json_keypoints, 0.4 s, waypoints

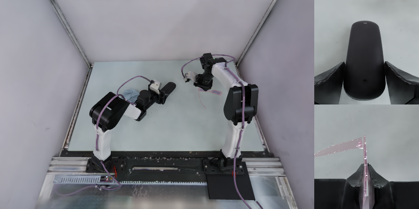R 439 -257 97, 19 9 -98, 96 -21 17, 4. L 428 2 74, 78 -61 -16, -60 -80 10, 61. Camera -122 12 854, 51 3 -86, 1 -100 -3
{"right": {"points": [416.1, -267.2, 214.1, 427.1, -254.2, 94.7, 450.3, -259.3, 98.7]}, "left": {"points": [334.6, 74.2, 92.8, 404.0, -30.5, 77.6, 452.2, 33.6, 69.6]}}

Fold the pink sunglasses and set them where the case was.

{"right": {"points": [410.2, -267.5, 213.6, 418.6, -252.7, 94.4, 438.1, -256.5, 97.0]}, "left": {"points": [339.7, 69.3, 93.2, 424.5, -17.3, 82.9, 447.4, 14.6, 78.8]}}
